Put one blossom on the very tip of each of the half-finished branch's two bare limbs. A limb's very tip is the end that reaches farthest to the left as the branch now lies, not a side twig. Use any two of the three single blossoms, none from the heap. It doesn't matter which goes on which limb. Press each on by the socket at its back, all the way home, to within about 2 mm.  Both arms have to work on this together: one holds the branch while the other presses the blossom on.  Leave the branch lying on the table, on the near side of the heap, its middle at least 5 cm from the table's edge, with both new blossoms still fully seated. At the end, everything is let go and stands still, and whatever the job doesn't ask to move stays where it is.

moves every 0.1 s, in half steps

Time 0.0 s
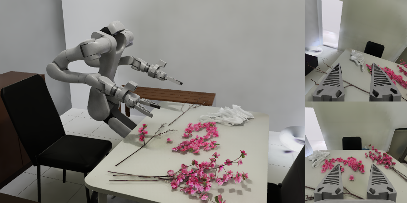C520 R505657642588536469467500406119e359615715 L550653762588535468478471407119e391614805

R498506500500494502460 L501506482502506500460
R498512500498488506460 L501514466504512500460
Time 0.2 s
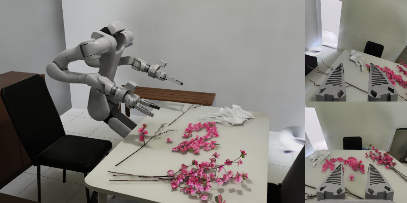C520 R505658642588537471469500405089e359616714 L550653760588534466475472407088e392616807

R494528502496472512460 L503532426510528500465e559548574
R494538504495460516461 L506544394516542501491e592572592
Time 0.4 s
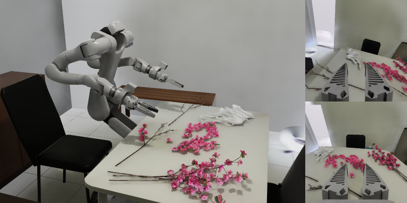C520 R504661643589541481480497402056e358619708 L550657753583536459466475409068e398621813

R494544504493456518469 L507548376518548499500
R496542504493456518491 L509544376516546499500
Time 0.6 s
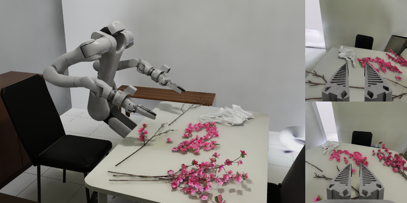C520 R503665643588547494496494400034e358624697 L551662740576539448452480415065e409629820

R496542504493456520500 L509544378518546499500
R494542502493456520500 L511544380518546497500
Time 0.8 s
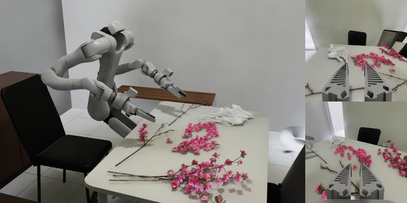C520 R502669643586551503508493401035e358627688 L551666731569542441442483420065e419635823

R494540502493456518500 L515544385518546497500
R494540500493456518500 L517544387518546497500
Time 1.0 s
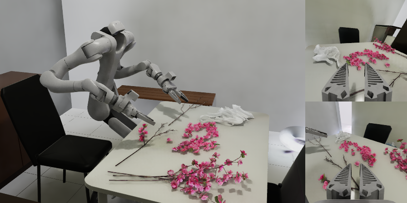C520 R500675644579559518527492404035e361628672 L551672716556546431427488433065e439642826

R496538498491454518500 L519542389518546497500
R496536498491454518500 L520542391518544497500
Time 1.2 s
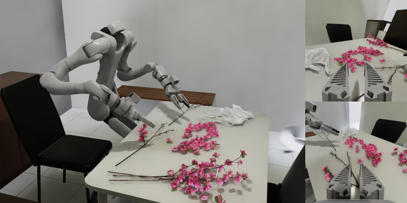C520 R499679645571564529543493410035e364628660 L551677704544550425417491446065e456645826

R496536496491454516500 L522542393520542495500
R496536494491454516500 L526540393518542495500
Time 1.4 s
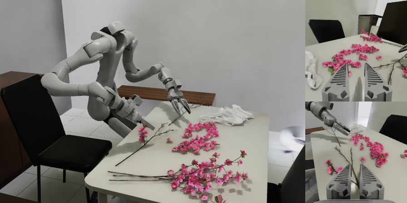C520 R498682644565568535553494416035e367627651 L550681694535553423411494456065e469646824

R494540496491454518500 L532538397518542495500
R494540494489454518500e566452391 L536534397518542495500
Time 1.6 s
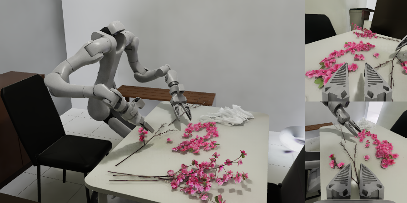C520 R496687645551573545569496428035e375623639 L549688681518559422404496474065e490643817

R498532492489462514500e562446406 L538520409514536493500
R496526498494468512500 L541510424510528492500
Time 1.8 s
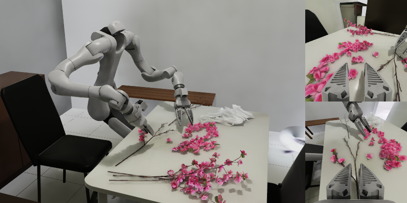C520 R496690644544576548576497435035e379619632 L551691674511563423401497484065e501640811

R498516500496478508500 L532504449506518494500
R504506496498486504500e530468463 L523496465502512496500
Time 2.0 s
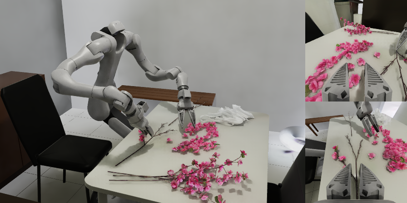C520 R496692644536578550581499442035e384616626 L553692668506565424400499492065e509636806

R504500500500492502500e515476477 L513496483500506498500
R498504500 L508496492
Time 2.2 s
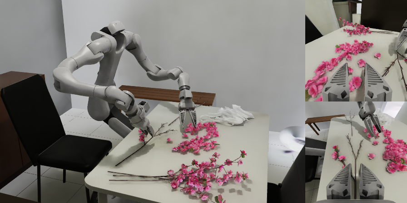C520 R496693643535579551583500444035e386614624 L554692666505565424400499493065e511635804

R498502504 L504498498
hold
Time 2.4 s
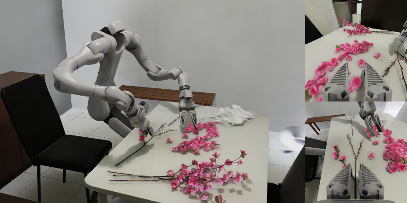C520 R496693643534579551583500444035e386614624 L554692666505565424400500493065e511635804

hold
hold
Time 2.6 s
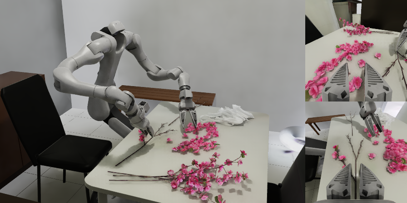C520 R496693644534579551583500444035e386614624 L555692666505565424400500493065e511635804

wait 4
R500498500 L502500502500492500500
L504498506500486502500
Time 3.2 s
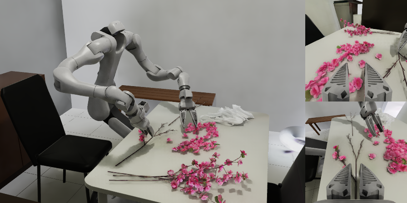C520 R496693644534579551583500444035e386614624 L555691666506564424400500492065e510636804

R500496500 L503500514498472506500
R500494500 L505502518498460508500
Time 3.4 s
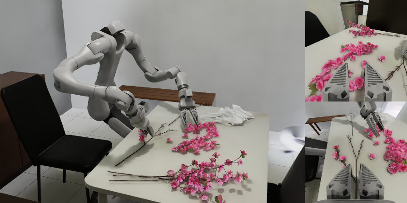C520 R496692644534579551583500445035e386614624 L558690668516563424402500479065e505640804

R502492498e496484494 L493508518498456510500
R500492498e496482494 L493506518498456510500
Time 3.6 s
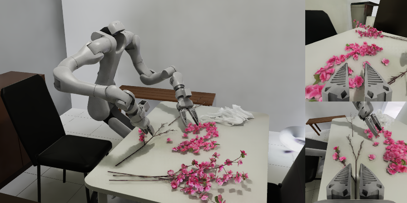C520 R496691644534578552583500444035e386613624 L559690669526563427407497464065e497646801

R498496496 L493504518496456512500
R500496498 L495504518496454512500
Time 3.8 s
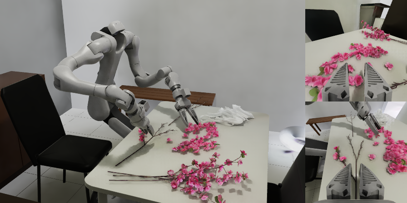C520 R496691644534579551583500444035e386612623 L560689671536563431414494450065e488651796

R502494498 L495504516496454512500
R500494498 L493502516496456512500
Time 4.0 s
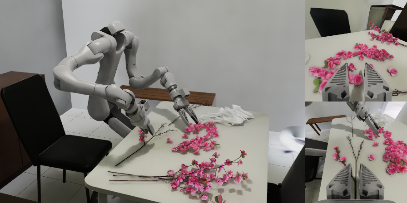C520 R496690644534579551583500445035e386612623 L561689673545563436423491437065e478654789

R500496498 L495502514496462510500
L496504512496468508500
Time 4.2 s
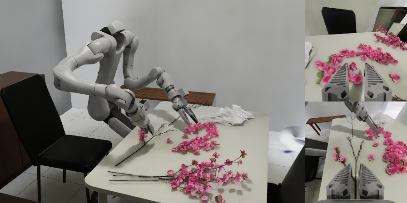C520 R496690644534579551583500445035e386612623 L561689674551563442432489428065e470656783

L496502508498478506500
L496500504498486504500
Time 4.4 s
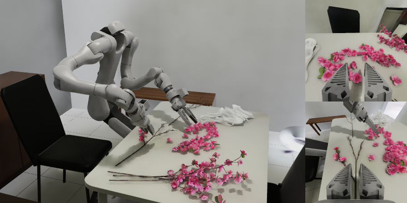C520 R496690644534579551583500445035e386612623 L561689675554564445437487423065e466656779

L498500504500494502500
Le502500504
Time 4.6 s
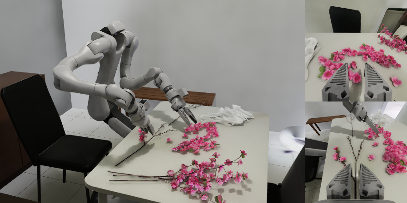C520 R496690644534579551583500445035e386612623 L561689675554564445438486422065e464656778

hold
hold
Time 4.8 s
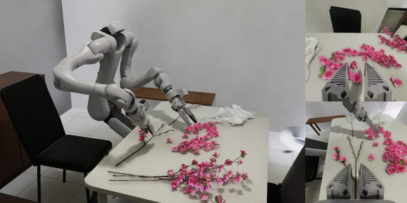C520 R496690644534579551583500444035e386612623 L561689675555564446439487422065e465656779

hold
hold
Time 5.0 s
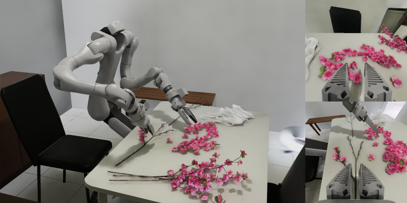C520 R496690644534579551583500444035e386612623 L561689675555564446439487422065e465656779

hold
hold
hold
